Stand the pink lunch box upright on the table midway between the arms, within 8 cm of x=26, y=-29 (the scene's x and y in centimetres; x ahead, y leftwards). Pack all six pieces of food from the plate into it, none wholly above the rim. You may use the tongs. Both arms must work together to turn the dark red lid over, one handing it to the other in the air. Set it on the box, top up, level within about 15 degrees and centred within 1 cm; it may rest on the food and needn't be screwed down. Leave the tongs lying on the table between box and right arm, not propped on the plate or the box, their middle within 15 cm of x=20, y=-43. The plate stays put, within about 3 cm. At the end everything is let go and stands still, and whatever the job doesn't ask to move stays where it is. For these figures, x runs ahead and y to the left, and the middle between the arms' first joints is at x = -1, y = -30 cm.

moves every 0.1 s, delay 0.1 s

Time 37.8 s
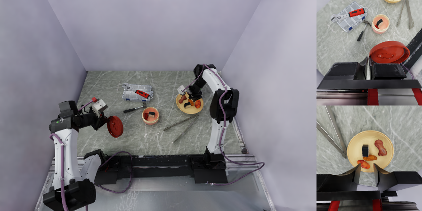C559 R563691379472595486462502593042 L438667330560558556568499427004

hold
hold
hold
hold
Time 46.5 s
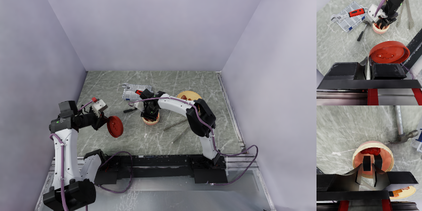C559 R495704348471596502516503599031 L438668330560558556568499427004

R500494499
R500497498
R501486498
R502473499
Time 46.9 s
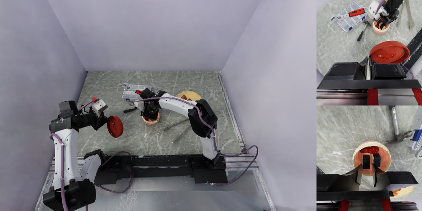C559 R495702349470595504515501599031 L438668330560558556568499427004

R514458504499509500512
R524444511500517501512
R547452520500526501509
R567465527498533500500
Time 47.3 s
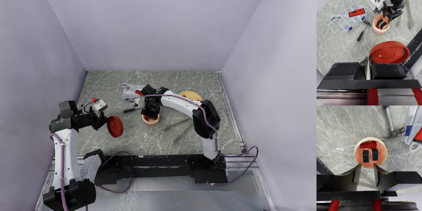C559 R498692350470595506520500598042 L438668330560558556568499427004

R579484531497535499500
R584499527494535497500
R582509524493533497500
R578511524494532498500
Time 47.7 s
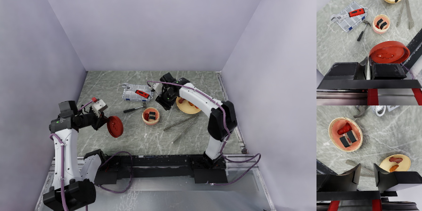C559 R521683361472594518551499586042 L438668330560558556568499427004

R577514524496531499500
R575515526497531500500
R572516529499530501500
R569516531500530501500
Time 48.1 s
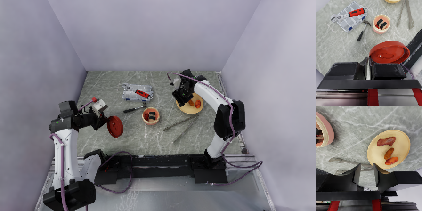C559 R546687369480596522575500566042 L438668330560558556568499427004

R557516527500526501500
R545517522499521501500
R524518514497513501500
R510518509496508501500
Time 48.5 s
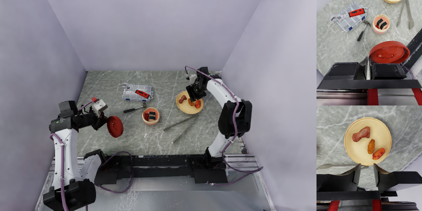C559 R565687376486595530589499546042 L438668330560558556568499427004

R501516505496505501500
R499513505497504501500
R498512505497503501500
R498512504497503501500
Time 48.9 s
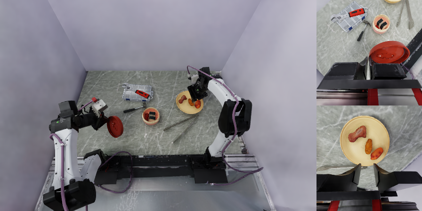C559 R567689377487595529590499543042 L438668330560558555568499427004

R498511504497503501500
R499506504
R499499504
R499495504
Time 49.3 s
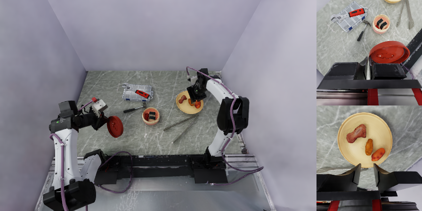C559 R566693377487596525591502541042 L438668330560558555568499427004

R499495504
R500497502
hold
hold
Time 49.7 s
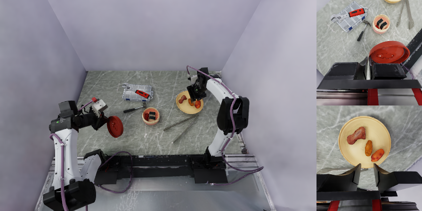C559 R566692378487595527592501540042 L438668330560558555568499427004

hold
R498510506500502500500
R496521514500504500500
R495536519500504500500
R494548520500503500500
R494544517
R494538512
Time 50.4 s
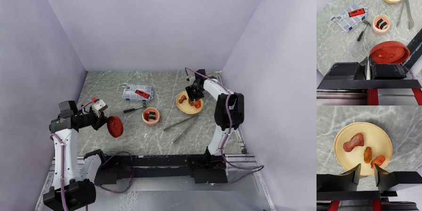C559 R565701383487595527593502537042 L438668330560558555568499427004

R496526504
R498518499
R499513495
R500511493
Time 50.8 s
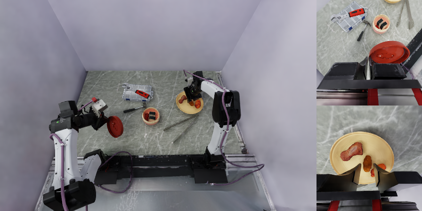C559 R564706387487595530593501537042 L438668330560558555568499427004

R500512491497501499495
R500512490496500499495
R500511491496500499490
R500507494497500499490
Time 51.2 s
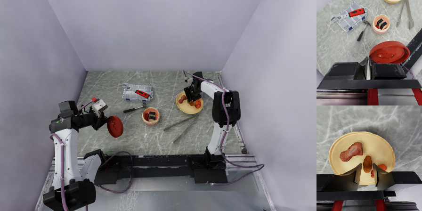C559 R564708386488595529593501537036 L438668330560558555568499427004

R501504496498500499490
R501502497499500500490
R500502497499500500495
R500502497499500500495
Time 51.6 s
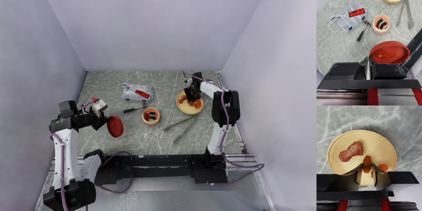C559 R564708386488595529593501537032 L438668330560558555568499427004

R500488497499500500495
R500474497499500500505
R493455494499503500500
R485436493500506500500
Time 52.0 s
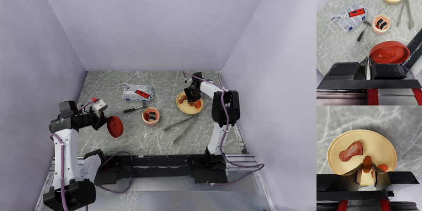C559 R564708385488596527593501536032 L438668330560558555568499427004

R463432491503510500500
R446435486505513501500
R433449477505516501500
R429462473504518501500
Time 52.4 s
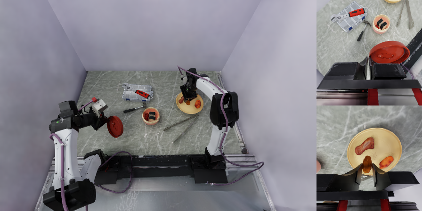C559 R549696380491597525595501531032 L438668330560558555568499427004

R430470475504520501500
R431470478506522501500
R431471481507522501500
R431477482506523501500
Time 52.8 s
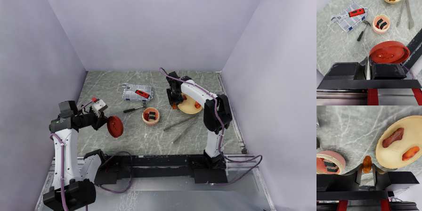C559 R528693370495597526598500520032 L438668330560558555568499427004

R431487480504523500500
R433494478502523500500
R435495478501522499500
R436492478502522499500
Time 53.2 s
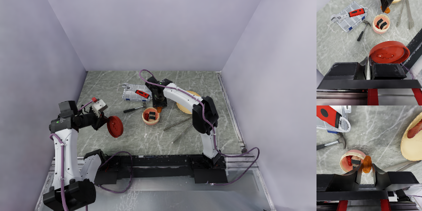C559 R503692362498596529600500506032 L438668330560558555568499427004

R449489483503520499500
R462489485502517499500
R486489491502513498500
R501487499502510498500
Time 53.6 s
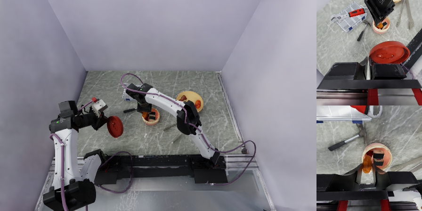C559 R482693355501596529600501493032 L438668330560558555568499427004

R511487505502507497500
R510486507503505498500
R507486508503503499500
R506487508503502500500
